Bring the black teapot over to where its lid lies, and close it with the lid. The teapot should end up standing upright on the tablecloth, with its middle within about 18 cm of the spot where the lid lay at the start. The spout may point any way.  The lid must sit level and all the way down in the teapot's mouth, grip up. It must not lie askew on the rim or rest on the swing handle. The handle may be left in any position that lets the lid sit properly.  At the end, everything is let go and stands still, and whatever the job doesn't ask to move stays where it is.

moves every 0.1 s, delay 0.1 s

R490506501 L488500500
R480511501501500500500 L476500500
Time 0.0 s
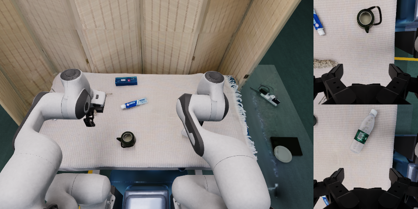C558 R549713364498600503499503400085e548631243 L424713364500600503497503400085e423631243

R467518502502500500494 L467500499
R457526502502501500494 L461500499
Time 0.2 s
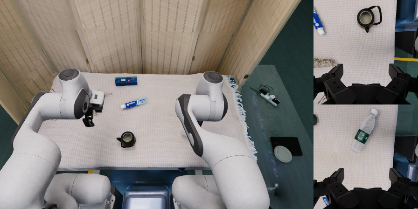C558 R548713364499600503499503400085e548631243 L422713364501600503498503400085e422631243

R454529501502501501495 L462500499
R453531501 L464500499
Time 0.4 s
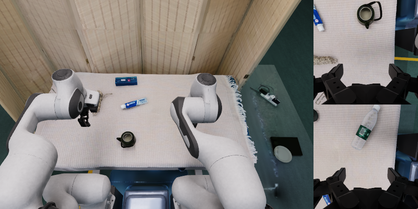C558 R540716365499600506500506400079e548631243 L416712364501600503498503400085e422631243

R454531502501501501500 L465500500
R454531503 L466501500
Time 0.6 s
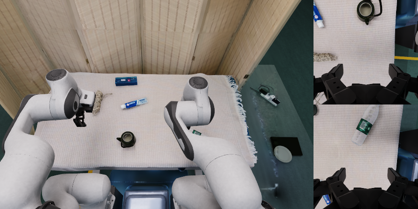C558 R536719365499600507500507400079e548630244 L412712364501600503498503400085e423631243

R453531503501502501492 L465501501
R453532503501502501492 L465502501
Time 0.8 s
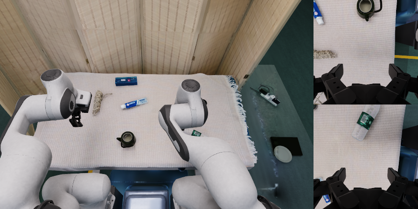C558 R529722365500600508501508400079e548629246 L408712363501600503498503400085e423631243

R454532502501502502492 L464502502
R453532502501502502495 L467503503
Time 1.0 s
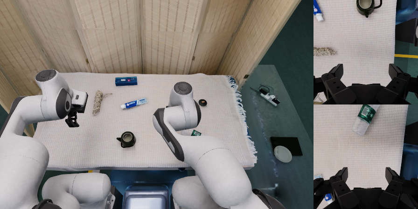C558 R523726366500600509501509400071e548628248 L404712363501600504498504400085e423631243

R453532502500502502495 L470503503
R454532501500502501500 L474504503
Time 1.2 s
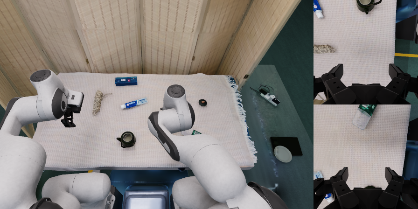C558 R515730367500599511501511401066e547627252 L399712363502600504498504400085e423631244

R453532501 L480504503498501502500
R452532502500502502500 L486504503498501502500
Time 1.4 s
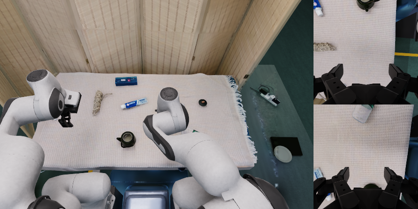C558 R511733367500599512501512401066e546626255 L397712363502600504498504400085e423630244

R452531503500502502500 L489503503499502502500
R451530503500501502492 L491503503499502502500
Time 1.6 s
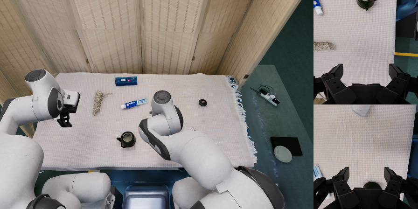C558 R505737367501599514501514401066e544625259 L397712363502600504498504400085e422630245

R450530504500501502492 L491503503499502502500
R451529504500501501493 L491503503
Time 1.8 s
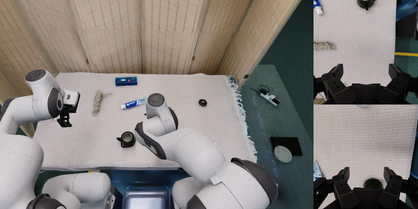C558 R497741367500599515500515401059e542624265 L396712363501600504498504400085e422630245

R451530505 L492503502
R453530506500501500500 L495502502
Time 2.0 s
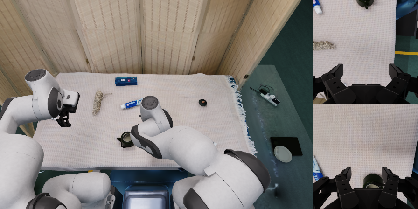C558 R491744367499599516500516401059e540623269 L395712363501600504497504400085e423630245

R454530508 L497501501
R455531509501501500492
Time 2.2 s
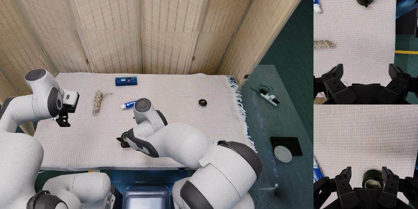C558 R484747367500599517501517401059e538623274 L394713364500600503497503400085e423629246

R455531509501501500492
R455531508500502501493
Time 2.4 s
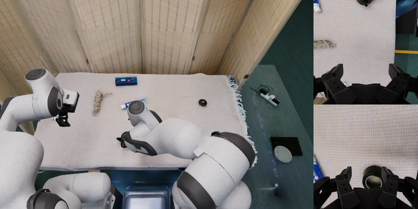C558 R478751368501598518501518402054e537623281 L394713364500600503497503400085e423629247

R457530507
R461527507499501502500
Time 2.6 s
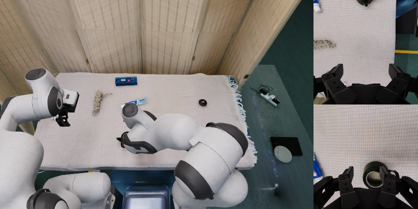C558 R472754369501598520501520402051e535624288 L394713364500600503497503400085e423629247

R466523507
R471520506
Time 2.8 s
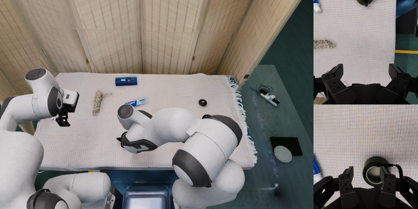C558 R467757369501598520500520402051e534625295 L394713364500600503497503400085e423629247

R476517504
R482513502
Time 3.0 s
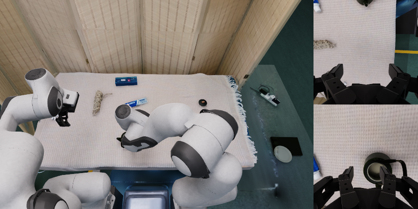C558 R464760370500598520500520402051e534626300 L394713364500600503497503400085e423629247

R485511501500501500494
R487510501501501500494
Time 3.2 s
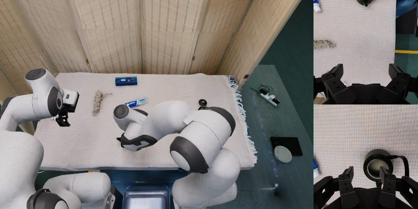C558 R462761371500598519500519402050e533627303 L394713364500600503497503400085e423629247

R488510501501501500495
R488510501
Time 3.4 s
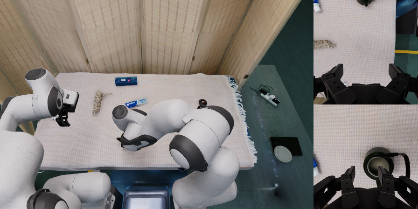C558 R460761371499598520500520402045e533628305 L394713364500600503497503400085e423629247

R489511502
R489511502
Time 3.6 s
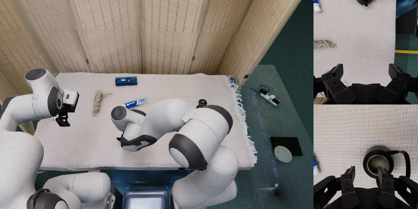C558 R459762370499598521500521402045e532628306 L394713364500600503497503400085e423629247

R492511502
R494510502
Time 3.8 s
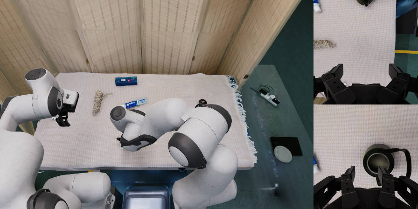C558 R457762370499598521500521402045e532629307 L394713364500600503497503400085e423629247

R496508502
R498507502
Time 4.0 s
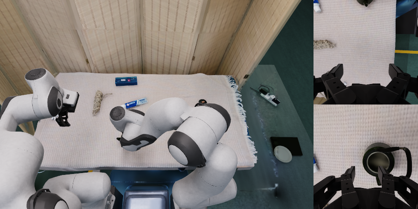C558 R457763370499598520500520402045e532629308 L394713364500600503497503400085e423629247

R498506502
R498506502
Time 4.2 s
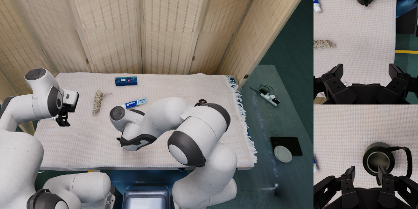C558 R457763371499598520500520402045e532629308 L394712364500600503497503400085e423629247

R498506501 L501501499
R498505501 L501502499
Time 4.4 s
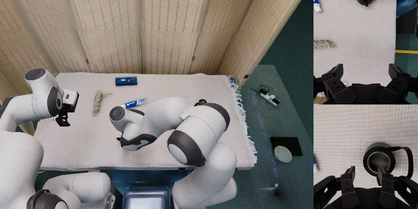C558 R457764371499598521499521402045e531629308 L394712364500600503497503400085e423629247

R499503500 L501502499
L501502499
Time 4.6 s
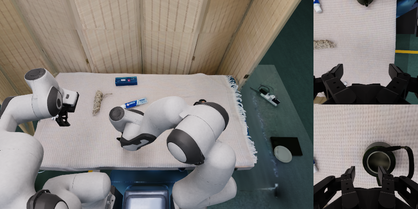C558 R456765371499598520499520402045e531630310 L394712364500600503497503400085e423629247

L501502499
R501498500 L501502499
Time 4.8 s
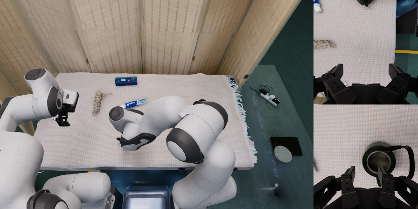C558 R456765371499598520499520402045e531630310 L394712364500600503497503400085e423629247

R501498500
R502498500
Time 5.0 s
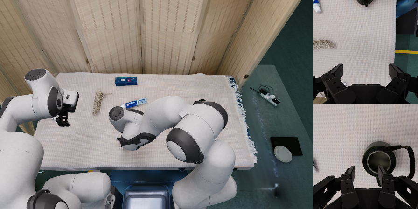C558 R456765371499598520499520402045e531630310 L394713364500600503497503400085e423629247

R502498500
R502498500
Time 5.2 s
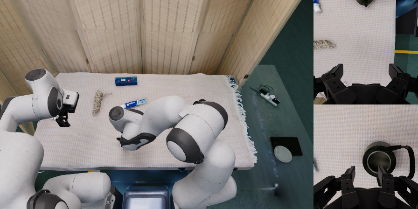C558 R456765371499598520499520402045e531630310 L394713364500600503496503400085e423629247

R502498500
R502498500
R502498500
R502498500
R502498500
R502498500
R502498500
R501499499
R501499499
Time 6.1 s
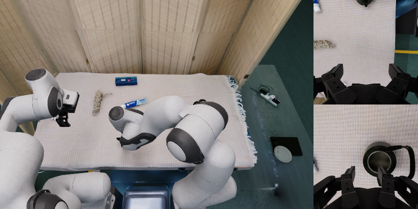C558 R456765371500598520499520402045e531630310 L394713364500600503496503400085e423629247

hold
R501501498
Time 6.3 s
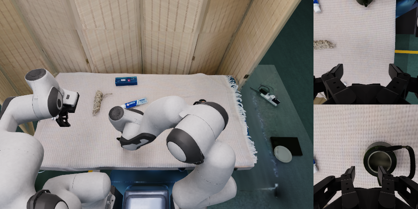C558 R456764371500598520499520402045e531630310 L394713364500600503496503400085e423629247

R501501498
R501501498
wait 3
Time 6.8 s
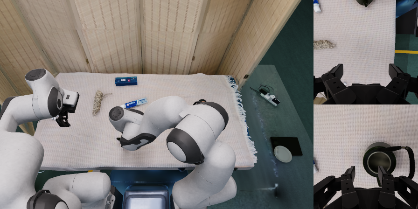C558 R457765371500598520499520402045e531630310 L394713364500600503496503400085e423629247

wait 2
R500510502
R500521505
R500532508
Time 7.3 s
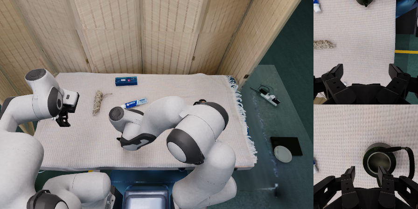C558 R457765371500598521499521402045e531630310 L394713364500600503496503400085e423629247

R498542509
R494545508497500502500
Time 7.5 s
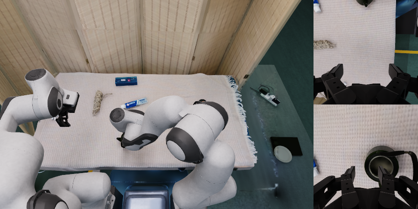C558 R459767372502597523500523403045e531631311 L394713364500600503496503400085e423629247

R491543508497500502500
R488535508497500502500
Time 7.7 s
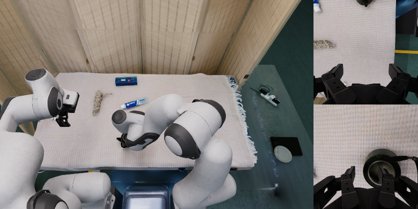C558 R460772373502597522500522402045e530633315 L394713364500600503496503400085e423629247

R487526509
R487518508499500502495
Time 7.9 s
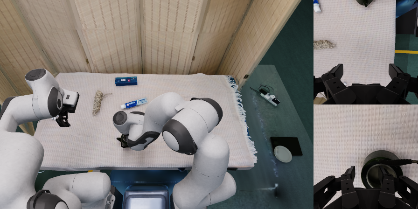C558 R460777373502598521499521402045e528635319 L394713364500600503496503400085e423629247

R488512507499500502495
R489510506
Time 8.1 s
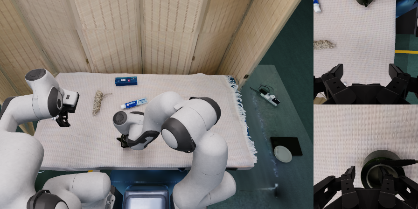C558 R460778373502598521499521402042e528636320 L394713364500600503496503400085e423629247

R489509506
R490509505
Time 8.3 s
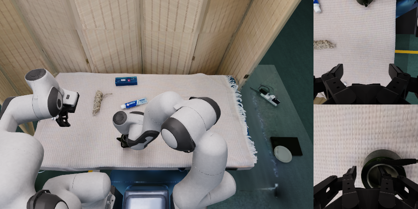C558 R460778373502598521499521402040e528636320 L394713364500600503496503400085e423629247

R490510505
R491510504
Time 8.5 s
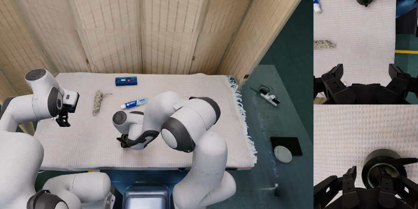C558 R459778374501598521499521402040e528636320 L394713364500600503496503400085e423629247

R494509503
R496506502
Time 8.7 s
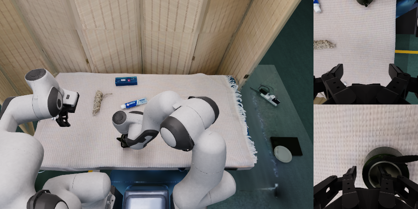C558 R458779374501598520499520402040e527637322 L394713364500600503497503400085e423629247

R498502502
R500498501501500500460
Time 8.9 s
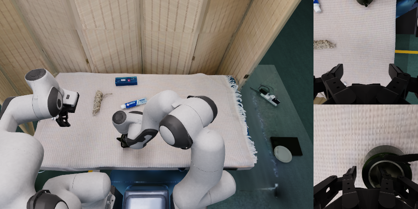C558 R457781375500598519499519402040e527638324 L394713364500600503497503400085e423629247

R501496500501500500460
R502496499501500500463
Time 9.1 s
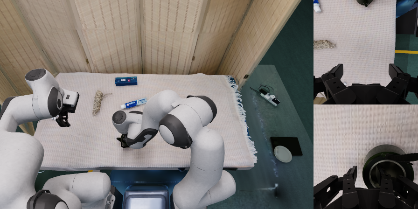C558 R457781375500598519499519402031e526639324 L394713364500600503497503400085e423629247

R502496499501500500476
R503496499501500499485
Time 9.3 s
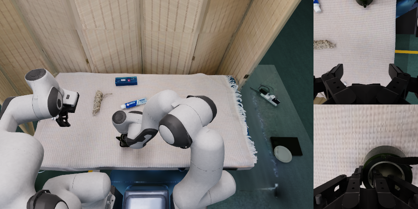C558 R456781375500598520499520402016e526639324 L394713364500600503497503400085e423629247

R503496499501500500485
R503496499501500500484
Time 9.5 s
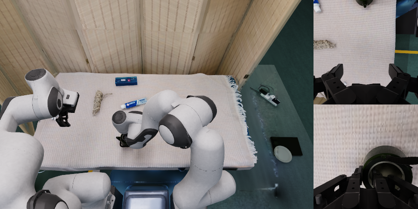C558 R456781375500598520499520402016e526639324 L394713364500600503497503400085e423629247

R503496499
R503496499
R502496499
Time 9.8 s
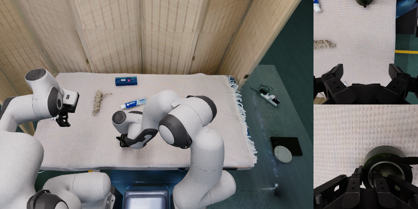C558 R457781375500598520499520402016e526639324 L394713364500600503497503400085e423629247

R502496499
R501485499
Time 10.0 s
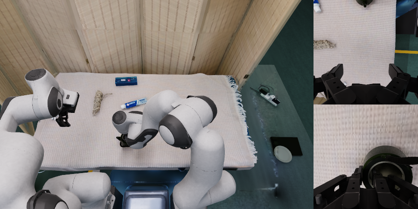C558 R457781375500598520499520402016e527638323 L394713364500600503497503400085e423629247

R501475499
R500464499
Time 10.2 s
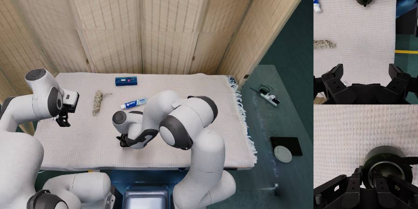C558 R457779375500598521499521402016e527637322 L394713364500600503497503400085e423629247

R501457498
R503467497498499498490
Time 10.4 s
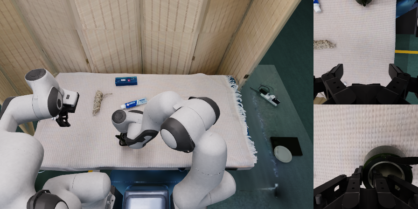C558 R456774375499598522498522402016e528635319 L394713364500600503497503400085e423629247

R506480497498499498490
R506493496497499498490
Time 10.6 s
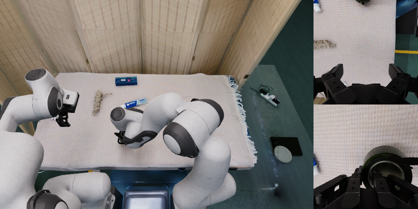C558 R456768376499597524498524403015e529632315 L394713364500600503497503400085e423629247

R505502496495499498486
R503505496495499499491
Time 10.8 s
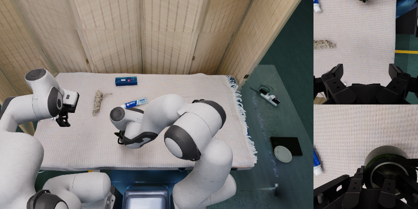C558 R456767376499597525498525403009e530631312 L394713364500600503497503400085e423629247

R501504498495498499491
R500503499496498499491
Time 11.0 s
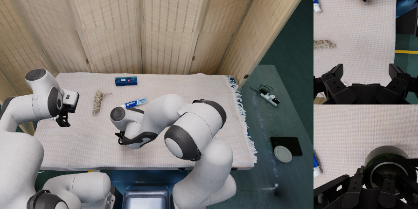C558 R457767375500597523498523403009e530631312 L394713364500600503497503400085e423629247

R498503499497499499491
R497503500
